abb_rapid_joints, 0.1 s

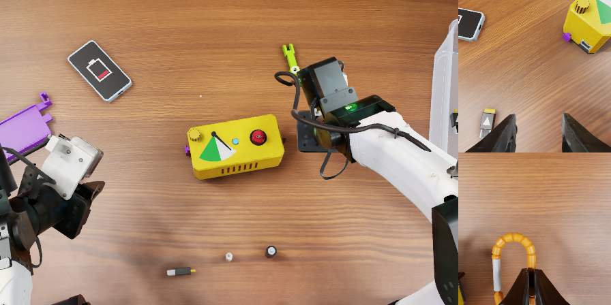R joints 22 98 57 -31 9 21, 335 -144 54, 33 -3 -94, -3 -100 3, 5. L joints 18 50 37 -50 30 44, 223 234 152, 54 -35 -76, -54 -84 0, 30. Camera 19 35 906, 31 -2 -95, -1 -100 1
T_ROB_R: MoveAbsJ [21.8,97.8,56.7,-31.4,9.2,20.7], vmax, fine, tool0;
T_ROB_R: g_MoveTo 4.6;
T_ROB_L: MoveAbsJ [17.9,49.6,37.3,-49.7,30.4,43.9], vmax, fine, tool0;
T_ROB_L: g_MoveTo 30.0;

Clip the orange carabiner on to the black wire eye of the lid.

T_ROB_R: MoveAbsJ [23.8,100.0,58.5,-30.0,7.8,16.9], vmax, fine, tool0;
T_ROB_R: g_MoveTo 0.0;
T_ROB_L: g_MoveTo 29.7;
